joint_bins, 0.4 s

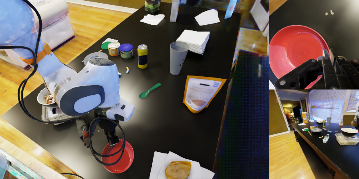R joints -29 24 -15 -142 -18 156 14, 276 -315 38, -28 -6 -96, 60 77 -22, 7. Camera 114 -525 614, 59 32 -74, 42 -90 -5

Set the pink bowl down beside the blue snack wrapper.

127 128 128 128 127 128 129 0
